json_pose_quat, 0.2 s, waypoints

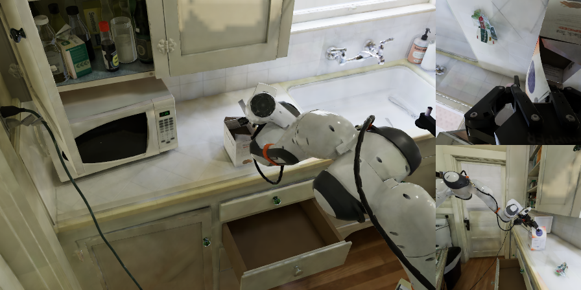R 740 -375 200, 42 -59 -69, 54 77 -33, 36. Camera 158 572 1075, 46 -58 -68, -78 -62 0
{"arm": {"position": [0.740, -0.375, 0.200], "rotation": [0.297, 0.217, 0.893, -0.259], "gripper": 0.036}}

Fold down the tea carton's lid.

{"arm": {"position": [0.734, -0.373, 0.197], "rotation": [0.272, 0.245, 0.913, -0.180], "gripper": 0.031}}
